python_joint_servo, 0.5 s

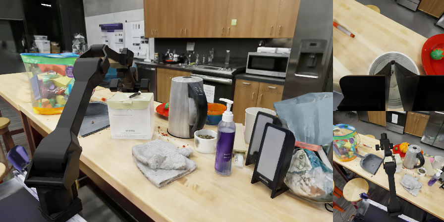R joints 29 143 128 -31 0 0, 568 309 107, 61 32 -72, 48 -88 1, 4. Camera -163 -399 362, 78 54 -33, 57 -82 -1
arm.servo_j([0.500, 2.489, 2.228, -0.547, 0.007, 0.000])
arm.gripper.move(0.004)

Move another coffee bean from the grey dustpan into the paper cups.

arm.servo_j([0.499, 2.484, 2.220, -0.535, 0.005, 0.003])
arm.gripper.move(0.018)
